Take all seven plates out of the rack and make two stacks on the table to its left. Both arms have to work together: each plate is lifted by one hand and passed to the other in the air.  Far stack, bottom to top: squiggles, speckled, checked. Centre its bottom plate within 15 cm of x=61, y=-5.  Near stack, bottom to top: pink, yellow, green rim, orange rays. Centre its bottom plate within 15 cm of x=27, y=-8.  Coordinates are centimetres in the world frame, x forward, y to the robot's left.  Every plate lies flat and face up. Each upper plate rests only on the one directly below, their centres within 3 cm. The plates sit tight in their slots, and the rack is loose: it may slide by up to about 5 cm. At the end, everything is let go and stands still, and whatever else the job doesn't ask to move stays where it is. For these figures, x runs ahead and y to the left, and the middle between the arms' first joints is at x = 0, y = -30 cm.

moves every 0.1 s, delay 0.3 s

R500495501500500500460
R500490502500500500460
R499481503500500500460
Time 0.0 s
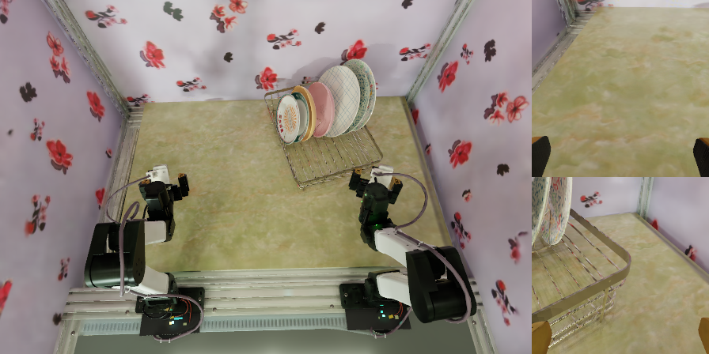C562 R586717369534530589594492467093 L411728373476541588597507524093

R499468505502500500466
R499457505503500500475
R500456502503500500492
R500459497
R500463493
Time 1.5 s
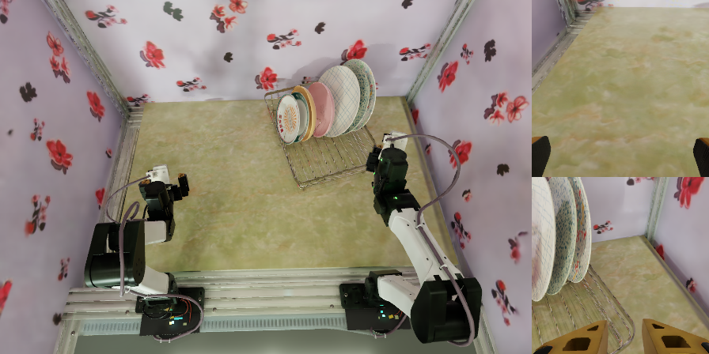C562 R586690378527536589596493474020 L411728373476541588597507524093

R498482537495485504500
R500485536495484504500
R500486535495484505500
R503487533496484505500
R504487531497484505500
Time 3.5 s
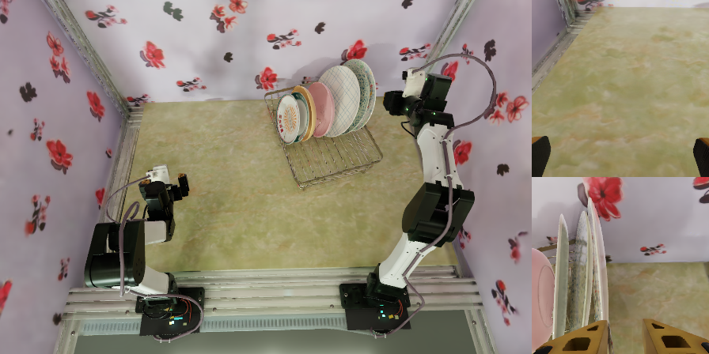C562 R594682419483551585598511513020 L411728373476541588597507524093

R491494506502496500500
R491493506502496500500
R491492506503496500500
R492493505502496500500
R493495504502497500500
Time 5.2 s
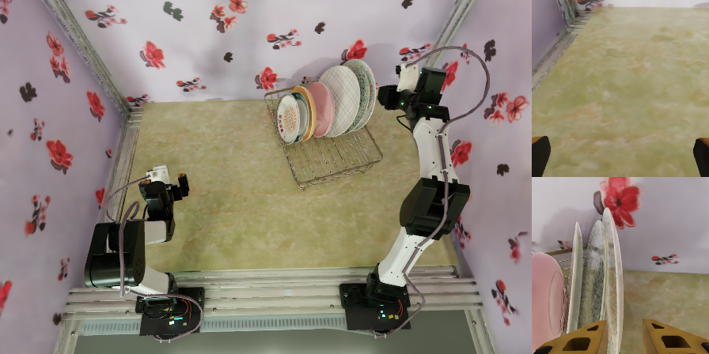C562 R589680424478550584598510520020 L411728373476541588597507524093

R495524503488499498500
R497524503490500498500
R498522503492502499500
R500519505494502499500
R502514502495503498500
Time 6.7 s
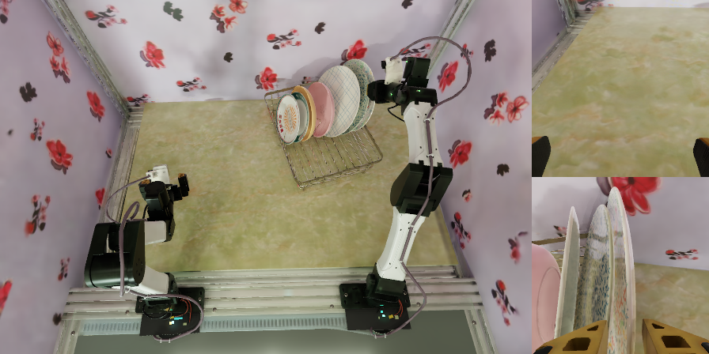C562 R585689434474560576596510525020 L411728373476541588597507524093

R504511498496503499500
R504511498496503499500
R504511498496503499500
R503511498496503499500
R503510498496503500500
R503510498496502500500
R502510498496502500500
R502509498497502500500
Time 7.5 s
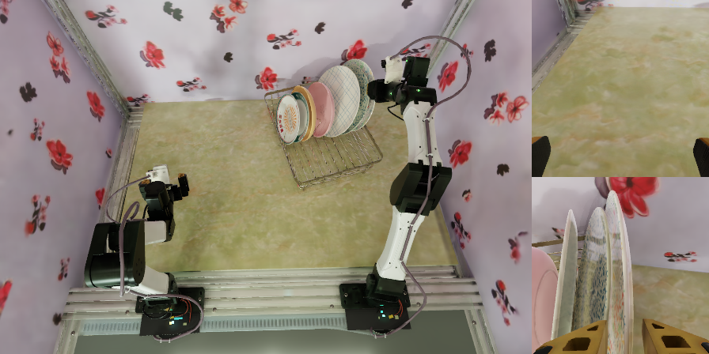C562 R585689434475559576596510524020 L411728373476541588597507524093

R501509498497501500500
R502504492499501501500
R503499486501501501500
R504494479504502502500
R506487473506502503500
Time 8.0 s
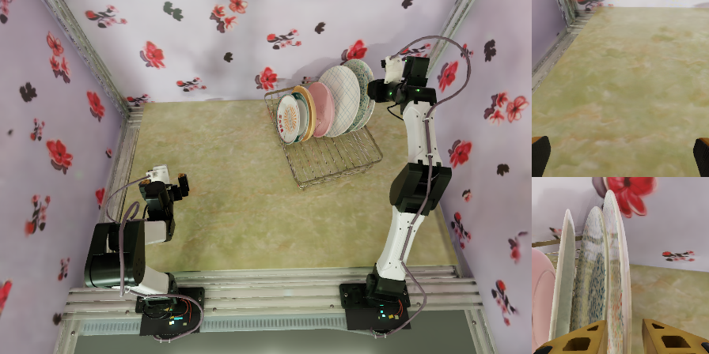C562 R585689434476560577597509523020 L411728373476541588597507524093

R506478475509501503500
R504462481515500503500
R502446488519499502500
R502435492522498501500
R502435497522498501500
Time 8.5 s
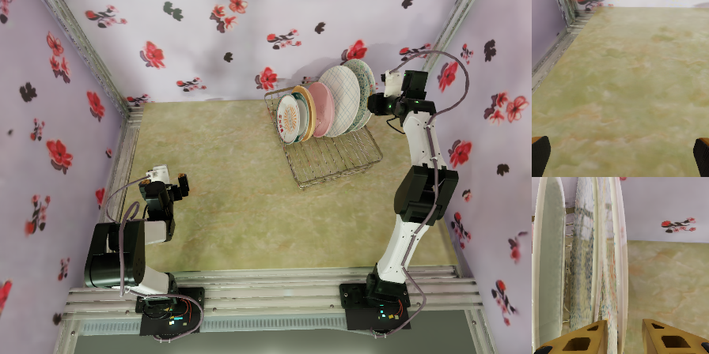C562 R586697426478564573597512519020 L411728373476541588597507524093

R500443499519497501500
R499451500516497502500
R498455499515497502500
R498456499514497502500
R498456499514496502500
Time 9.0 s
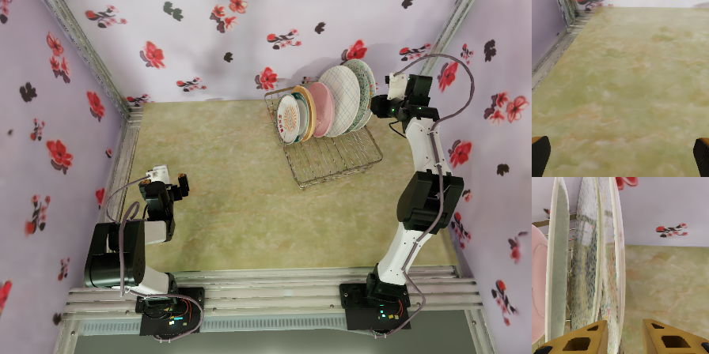C562 R588693423479560577598511518020 L411728373476541588597507524093

R498457499513497501500
R498465500511497501500
R497478501507498500500
R498494502503499500500
R500504502
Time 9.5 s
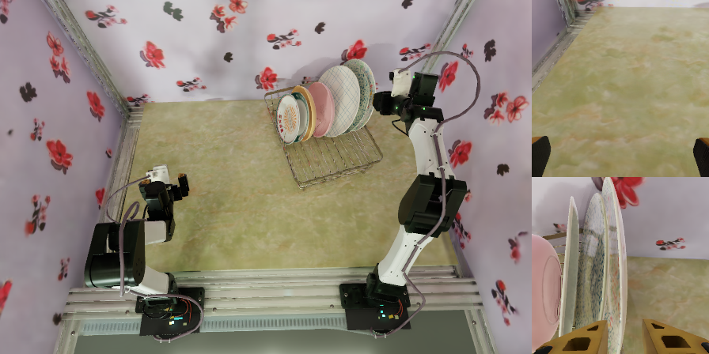C562 R588686423478553582597511520020 L411728373476541588597507524093

R500506501
R500507501
R500507501
R500507500
R500507501
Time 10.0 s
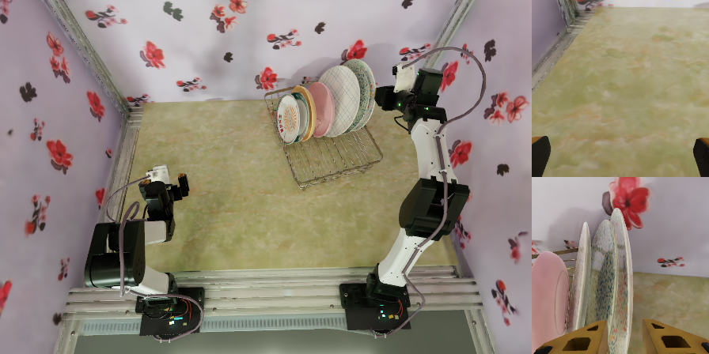C562 R587680423476548584597509522020 L411728373476541588597507524093

R501507501
R501505501
R501505501
R501505501
R501505501
R501505501
R501504501
R502505501
R502504500
R501504500
R501503500
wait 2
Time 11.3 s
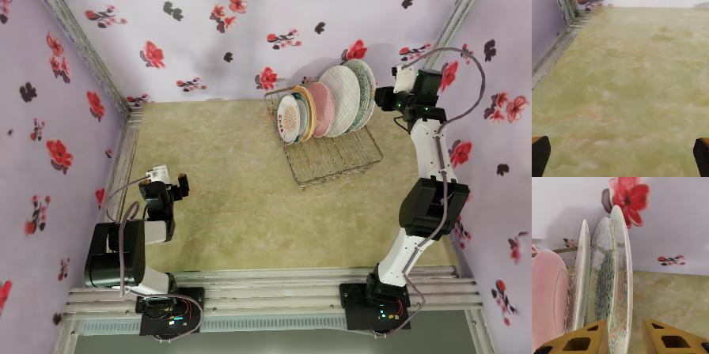C562 R587681423476549584597510522020 L411728373476541588597507524093

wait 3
R499502501498499500500
R499503502496499499500
R499503504494499499500
R499498504493499498500
R499493503494499497500
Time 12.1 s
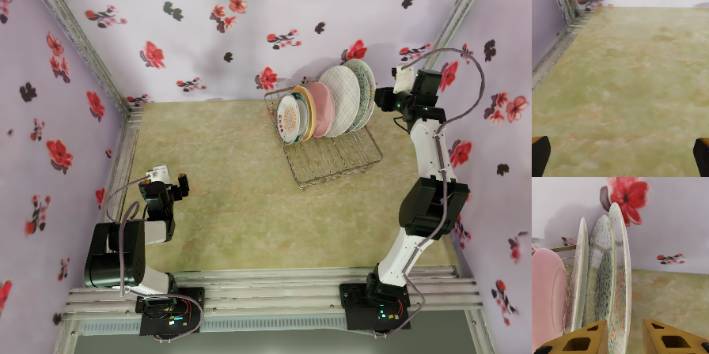C562 R587683423476550583597510521020 L411728373476541588597507524093

R498493501494498497500
R496498501494498497500
R494502502493497497500
R493504504494497497500
R491503505496497497500
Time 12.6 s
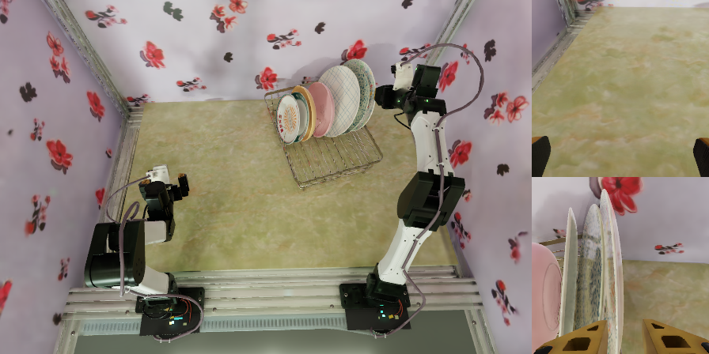C562 R589685426478557579597512519020 L411728373476541588597507524093

R491501505498497497500
R491499505500497498500
R492496507501497498500
R493496507502498498500
R493495509502498498500
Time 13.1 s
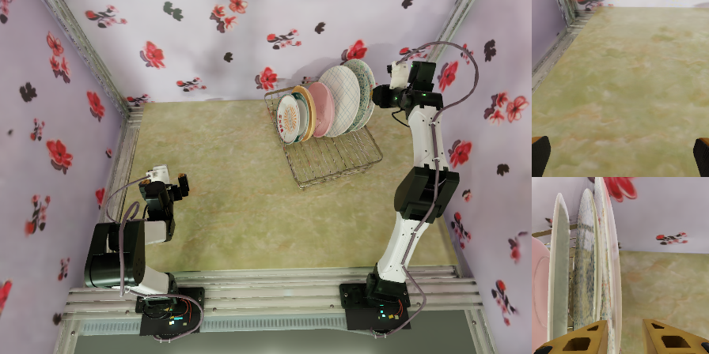C562 R588689428478563575597512519020 L411728373476541588597507524093

R493495508502498498500
R493492508503498498500
R494493507503498498500
R494491508503498498500
R495490508503498498500
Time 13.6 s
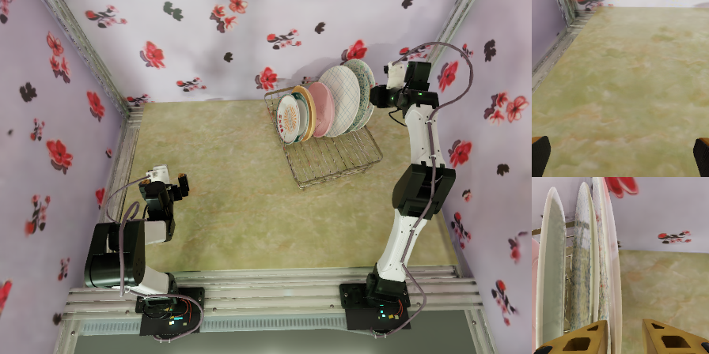C562 R587692430478564574597512519020 L411728373476541588597507524093

R495491509503498498500
R494492507503498499500
R494492506503498499500
R494492506503498499500
R494492506503498499500
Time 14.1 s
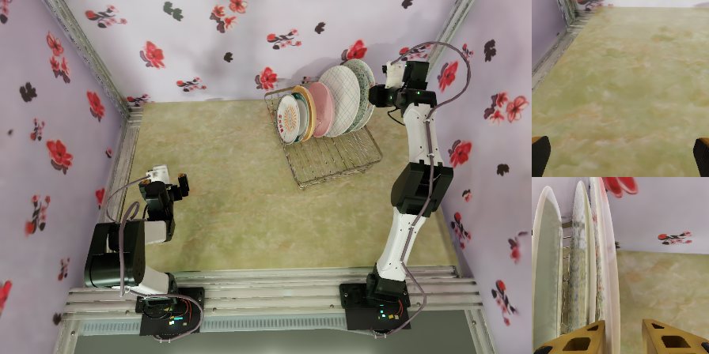C562 R587693432478564574598512519020 L411728373476541588597507524093

R495492506503498499500
R495492506503498499500
R494492506503498499500
R495493505503498499500
R495495502502498499500
R495496501
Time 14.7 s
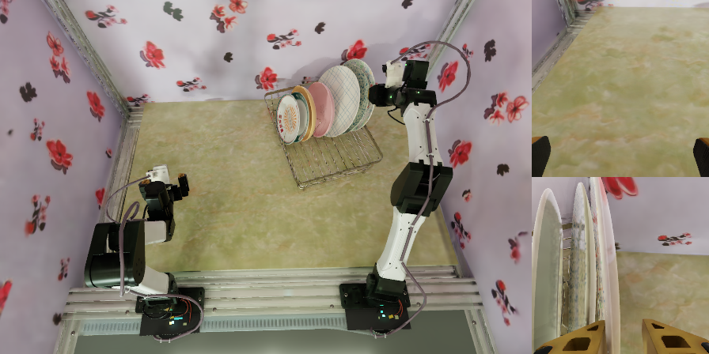C562 R587693433478564574598511519020 L411728373476541588597507524093

R495496501
R496496501
R497497501
R498498501
hold
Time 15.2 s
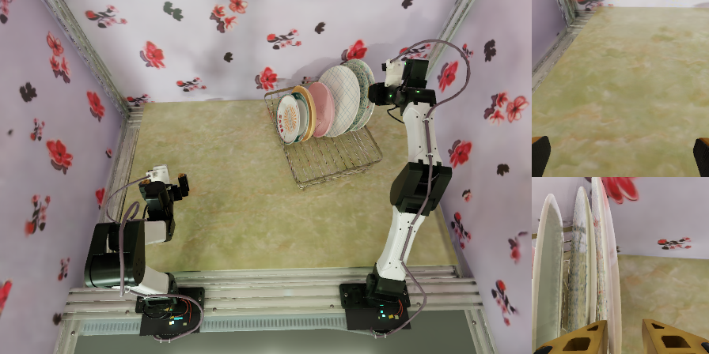C562 R587692433479563575598510519020 L411728373476541588597507524093

hold
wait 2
R498500499501504497480 L503497501500500498460
R497501499501509492480 L506494502500501496460
R499502498500510493493 L510487503500501493476
R501502497499507496495 L514478505501501490500
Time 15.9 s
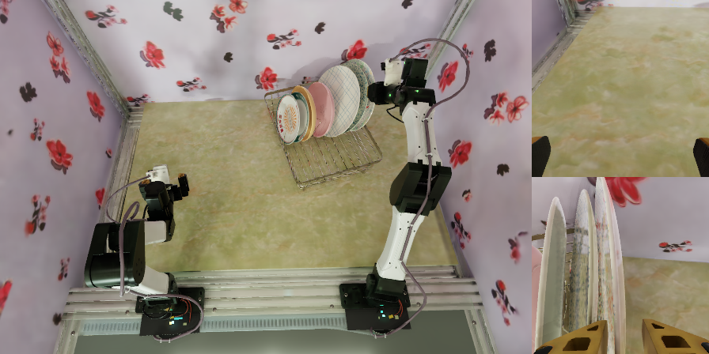C562 R586691434478562575597510520013 L411728373476541588597507524084

R498496496500504498500 L519469507502502487500
R495489495501503496500 L522468506502502485500
R492483494502503494496 L523471501499502484500
R490478492503502492496 L523475497497502484500
R488476491504501491496 L524474494497502483500
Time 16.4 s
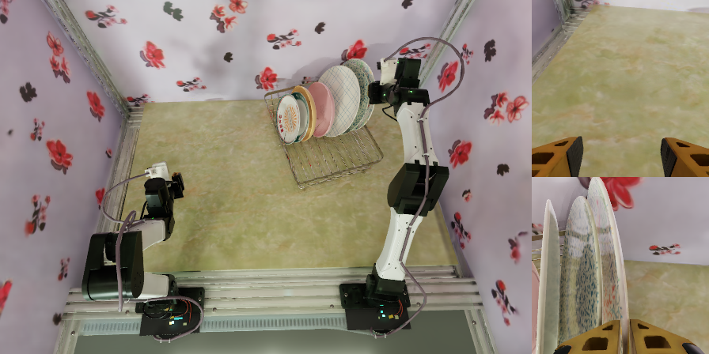C562 R586691434487563577599502515004 L414725373478544587597501524051

R487474490504500490496 L524474492497502483500
R486472489506500490496 L527471489497502481500
R486471487507500491496 L530468488497503479500
R487468486509500491496 L534465488498503477500
R488465487512500491496 L535464488498502476500
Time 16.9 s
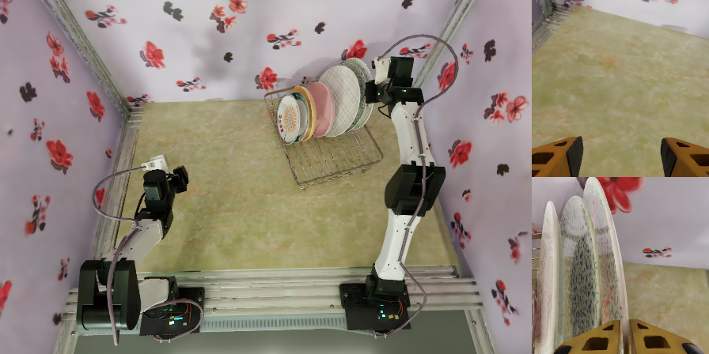C562 R584689434495563578599492512004 L422713372488547587596483522051

R491464490512500493496 L530472489498502479500
R495459490514500495496 L530472489498502478500
R497453489516500497496 L531471489498502477500
R498452489516500498496 L528472492499502480500
R501440489520501500496 L531465492500502478500
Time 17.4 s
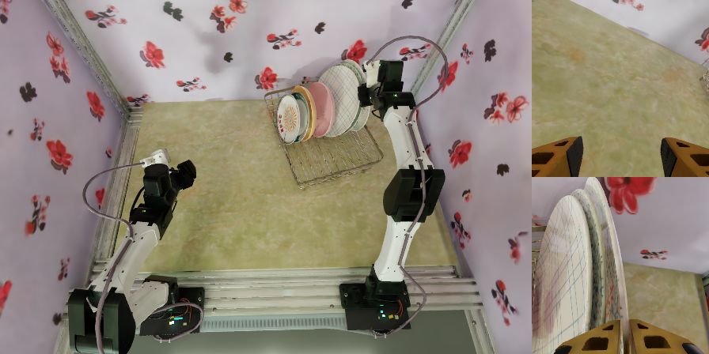C562 R580688431501561579597481513004 L432702369501548588590462519051

R504428488524501502496 L534463491499502475500
R503429489523501502496 L527469492500502480500
R504424489524500503496 L528466490500502479500
R506424490524500504496 L529466488499502478500
R506433490522500504497 L527468490499502481500
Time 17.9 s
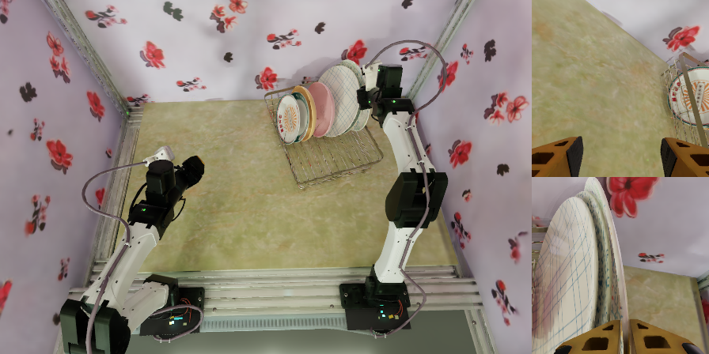C562 R579686429502556583597478513004 L444693366516548586578440519051

R506440490519501504496 L527463488499503479500
R506446491517501504497 L528462485498503477500
R506448491515501504496 L524467486498503480500
R506448491515501504496 L526464483498503479500
R506448491515501504497 L526464482496503478500
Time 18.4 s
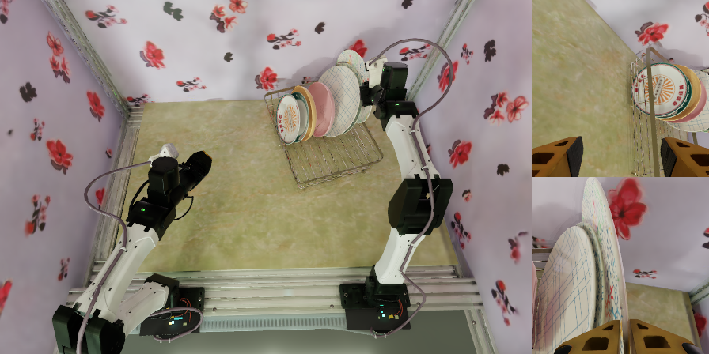C562 R579679428501548588597477511004 L453685363528545585563425520051

R503449492515500503496 L523467483497503481500
R501455494513500503496 L520467483497504482500
R499466496510499502496 L517471483496503483500
R498483499505500501497 L517472483496504484500
L514474485498503487500
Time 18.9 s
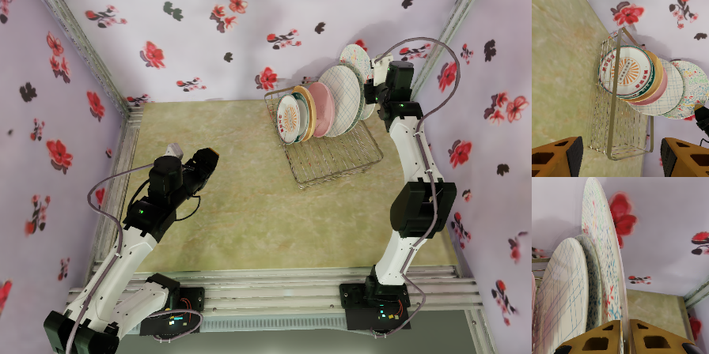C562 R581675427502544590597478509004 L462676359540542582547414521051

R502510503497501499497 L512476486498503489500
R502511502497501499497 L510478487499503490500
R502511502497501499497 L509478488499503491500
R502511502497501499497 L508478489500502492500
R502511502497501499497 L508479489500502492500
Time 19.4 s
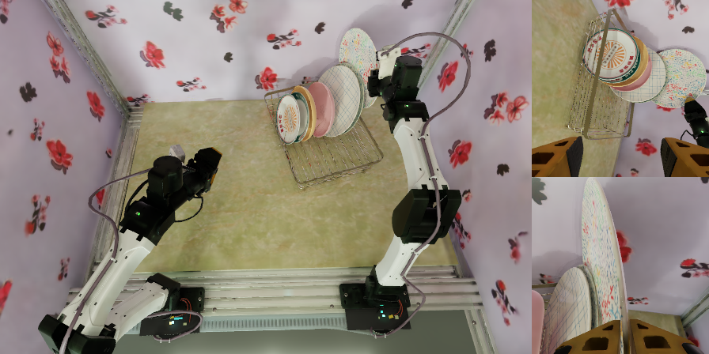C562 R580663426500533594598480508004 L467670355548539578533409526051

R502511502497501499497 L508479489501503492500
R502510502497501499497 L507479489501502492500
R502510502497501499497 L506479490501502493500
R502510502497501499496 L505480492502502495500
R502508501 L503482494502502496500
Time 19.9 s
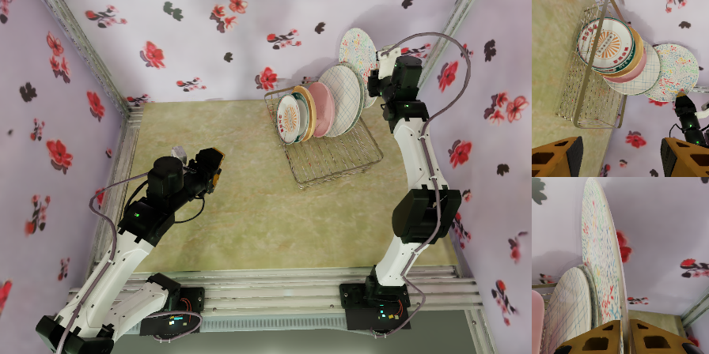C562 R580663426500533594598480508004 L469668352551539577527408528051

R501506500 L502484494502502497500
R500502499 L502485494502502497500
L502485495503502497500
L502486496503502497500
L502491497502501498500
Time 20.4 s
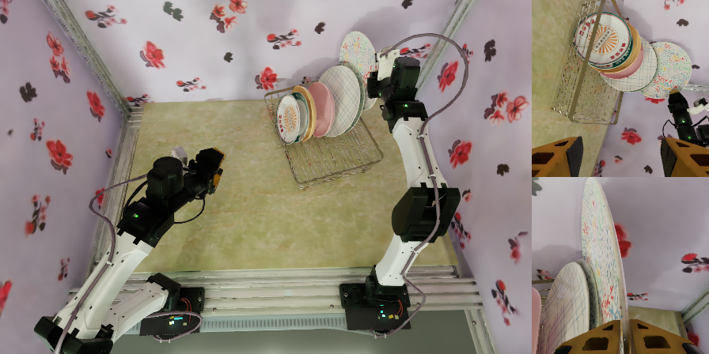C562 R581666427501536593598480507004 L470667351553538576525408529051

L501495498
hold
hold
hold
hold
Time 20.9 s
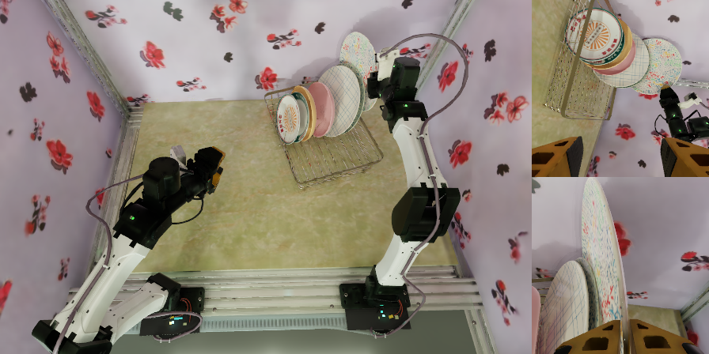C562 R581666427501536593598479507004 L471663350555535576523406527051

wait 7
R507495502501500504497
R515492505501500507497
R528486507502500513497
R538482509503500519497
R535484506503500518497
R532484498502499516497
R528485492500498515497
R530483488499497514497
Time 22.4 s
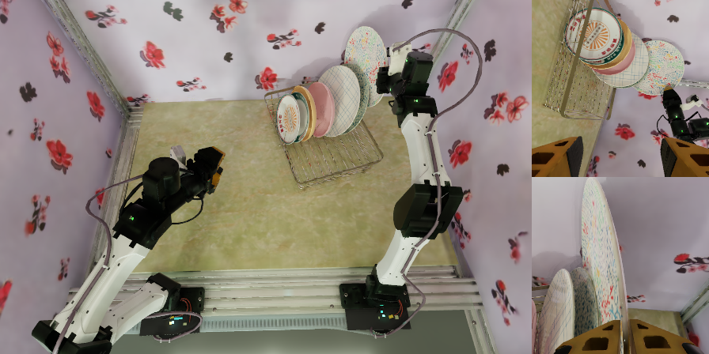C562 R589662429499535594599487505004 L471663350555535576522406527051

R533482483499498513497
R537484477498499511497
R535486473496499510497
R520491479497498509497
R517487477498497509497
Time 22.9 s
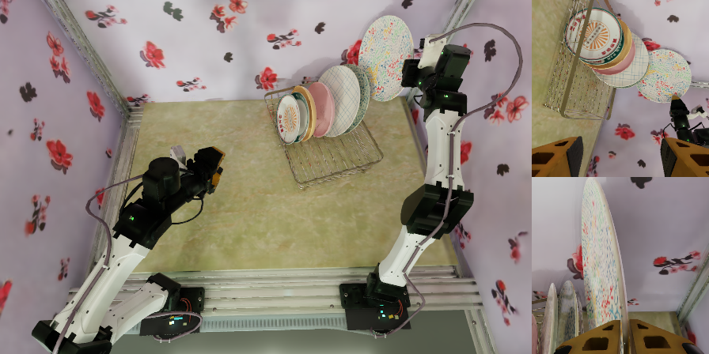C562 R600655426496533594600499505004 L471663350555535576522406527051

R517487474498497509497
R521481467498497510497
R517481473500498508497
R516480469500499508497
R511481465499498510497
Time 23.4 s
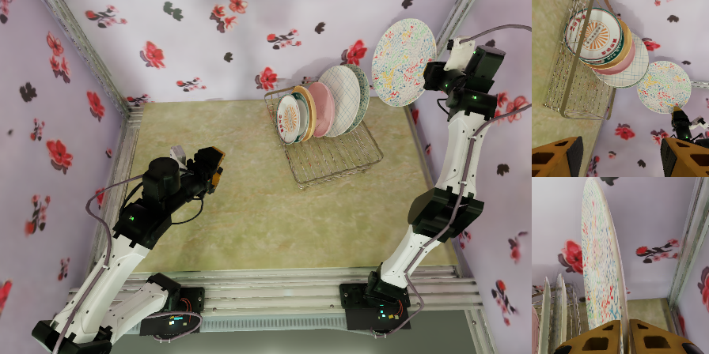C562 R612652419494537593600507503004 L471663350555535576522406527051

R510477458499497511497
R505475465501497509497
R495471461501499513497
R482470458500499517497
R476470459500498518497
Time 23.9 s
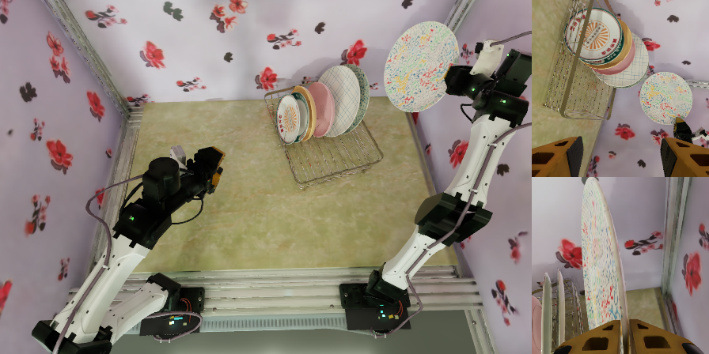C562 R621648409493539592599514502004 L471663350555535576522406527051

R464471467500498518496
R455477477500499519497
R459485484499500518497
R454495492497500518497
R456504498496502517497
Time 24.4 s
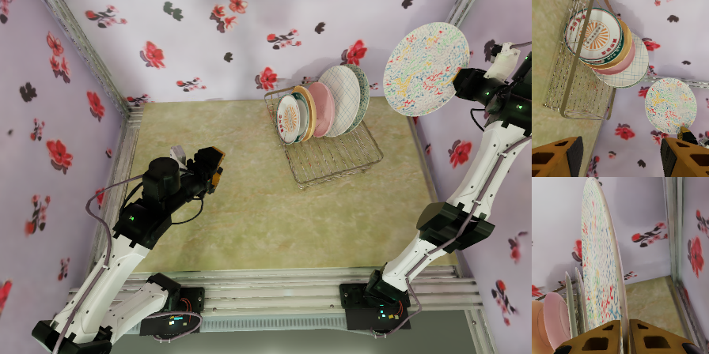C562 R619642399489540591596529499004 L471663350555535576522406527051

R460509501495503516496
R461508501496505514496
R463501501499506513497
R464497500501507512497
R463494498502507512497
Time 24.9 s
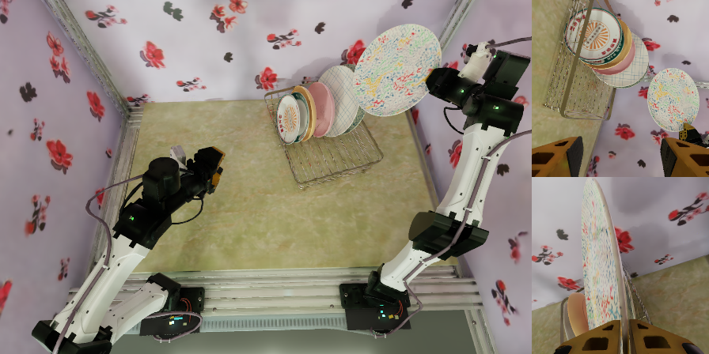C562 R601642398480542588590544499004 L471663350555535576522406527051

R464494497503507512497
R465495497503507512497
R465496495503508512497
R466496494503508513497
R467495493503508513497
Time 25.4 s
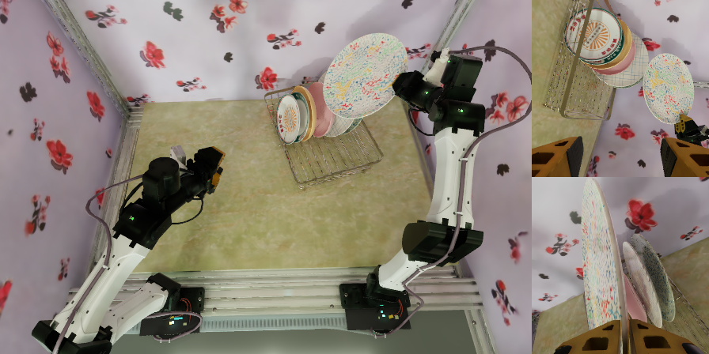C562 R581649399475546585583556494004 L471663350555535576522406527051

R468495491504508513497
R469494490504509513497
R470495489504509514497
R471494488504509514497
R472495486505509515497
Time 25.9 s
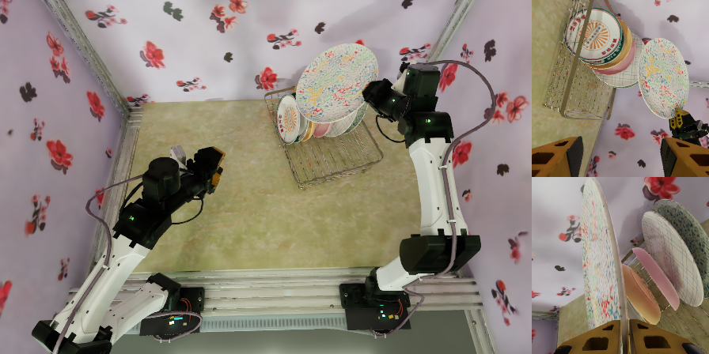C562 R563654396472547584575565489004 L471663350555535576522406527051

R474495486505509515497
R475495484505509515497
R475494484505509516497
R477494484505509516497
R478495482504509517497
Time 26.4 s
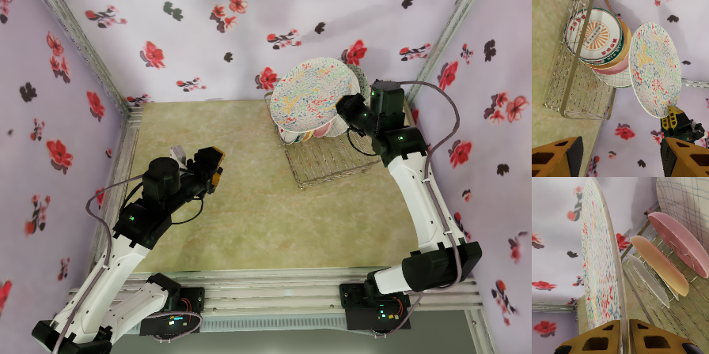C562 R546660390468547583566573484004 L471663350555535576522406527051

R479495480504510517497
R482495481505510517497
R483496479505510518497
R484497478504510519497
R487496480504510518497
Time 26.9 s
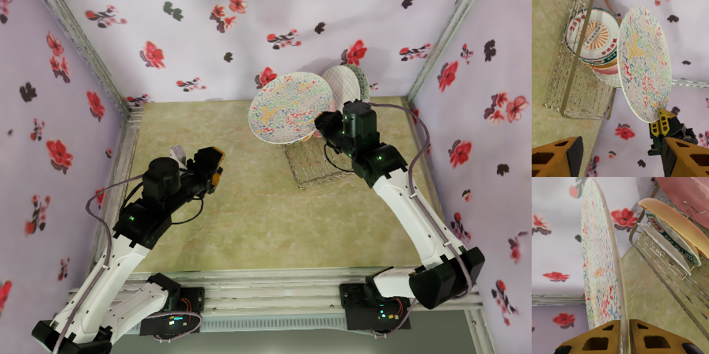C562 R531665380465545582555581479004 L471663350555535576522406527051

R489494481504509518497
R493493483504509518497
R496493485504510517497
R500491491505509514497
R502490494505509513497
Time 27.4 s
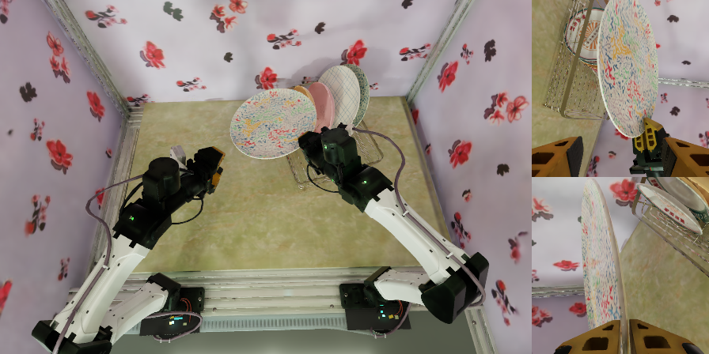C562 R521671369461543581543587475004 L471663350555535576522406527051

R504490495505508512496
R504490495504508511497
R504490495504507510497
R504490496504507510497
R505492496504506509497
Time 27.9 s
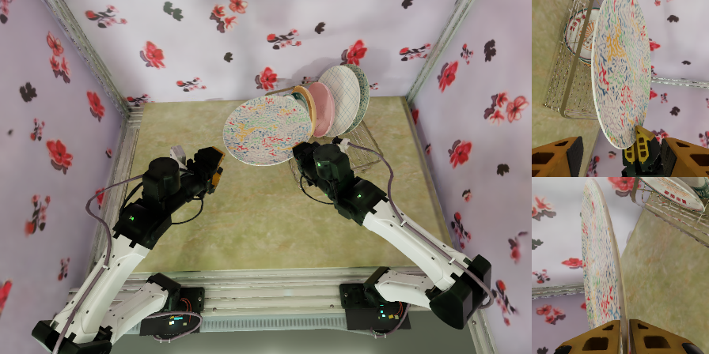C562 R517673364459540582534590473004 L471663350555535576522406527051

R506492496504506509497
R506492497504506509497
R507490499504506508497
R507489501504506507497
R508488502505506506497
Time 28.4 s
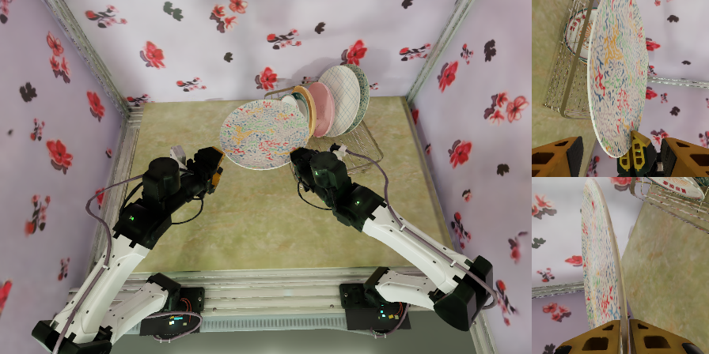C562 R515674361458539582530591472004 L471663350555535576522406527051

R509489502505506506497
R509489503505505505497
R509489503504505505497
R507490503504504505497
R505492503503504504497
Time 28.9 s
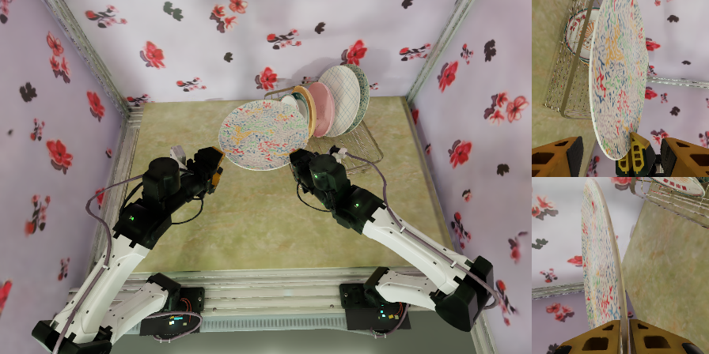C562 R515674360458537583527592472004 L471663350555535576522406527051

R504497502501502502497
R502500502
R501502501
R500502500
R500502500
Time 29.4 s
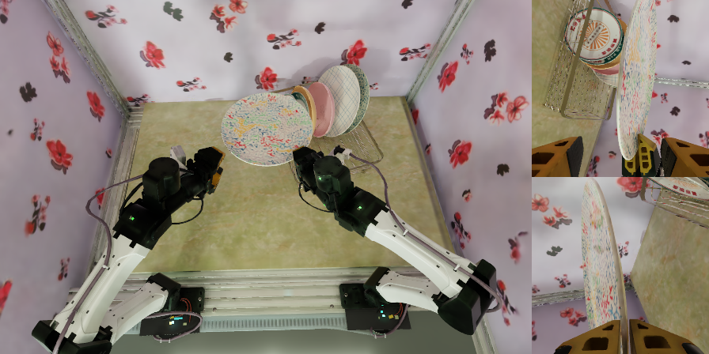C562 R516671361460532586521594475004 L471663350555535576522406527051

R500502500
R500502500
R499502499
R499502499
R499502499
R499502499
R499502499
R499502499
R499502499
R499502499
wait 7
